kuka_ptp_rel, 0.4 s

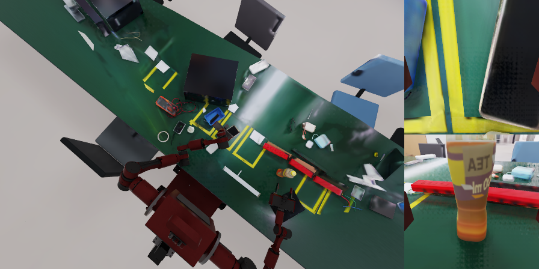R joints 108 -39 -107 -97 68 17 -14, 556 -440 133, 93 34 -13, 34 -94 -1, 92. L joints -129 -111 125 -74 9 104 -31, 638 158 79, 35 7 -93, -9 -99 -11, 92. Camera 288 94 1472, 15 12 -98, 62 -79 0

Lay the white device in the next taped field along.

R: GRIP(91.6)
L: PTP_REL {A1 10.41, A2 5.92, A3 13.34, A4 -21.60, A5 0.30, A6 5.30, A7 -7.89}
